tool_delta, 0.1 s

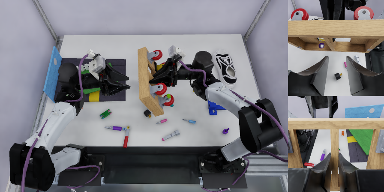R 20 688 454, -100 -2 -4, -4 11 99, 12. L -80 655 423, 99 -3 14, 14 -5 -99, 35. Camera 955, -2 88 48, 100 2 0

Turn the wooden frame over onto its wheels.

R566480496499527487488 L522502516492512503499
